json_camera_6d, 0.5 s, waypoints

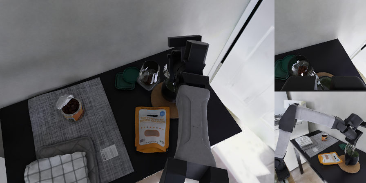R 137 -69 714, -5 -40 91, 100 -9 2, 2. Camera 780, 0 -48 -88
{"arm": {"position": [0.137, -0.069, 0.714], "rotation": [-0.071, -0.912, -0.404, 0.996, -0.086, 0.020], "gripper": 0.002}}

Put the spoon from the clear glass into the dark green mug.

{"arm": {"position": [0.136, -0.059, 0.715], "rotation": [-0.075, -0.908, -0.413, 0.996, -0.084, 0.004], "gripper": 0.000}}
